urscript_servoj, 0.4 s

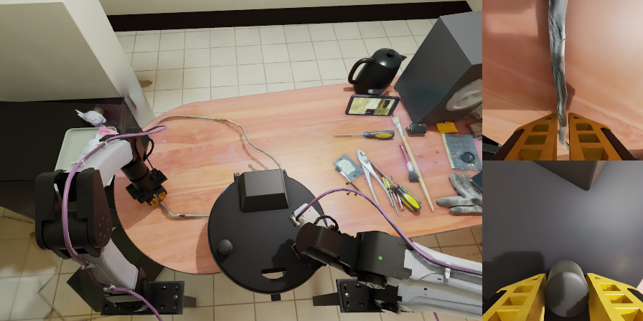R joints 70 59 42 -50 16 30, 121 -111 115, 39 27 -88, 59 -81 1, 33. L joints 3 106 65 -61 8 -39, 267 298 22, -20 -15 -97, 67 -74 -2, 6. Camera -26 36 830, 46 1 -89, -1 -100 -2
servoj([1.2189, 1.0312, 0.7383, -0.8640, 0.2771, 0.5289]) # right
rq_move(165) # right
servoj([0.0448, 1.8463, 1.1363, -1.0723, 0.1428, -0.6759]) # left
rq_move(238) # left

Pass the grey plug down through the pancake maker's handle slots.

servoj([1.2197, 1.0293, 0.7301, -0.8572, 0.2726, 0.5401]) # right
rq_move(206) # right
servoj([0.2149, 1.8013, 1.1834, -1.2036, 0.0867, -0.3355]) # left
rq_move(255) # left
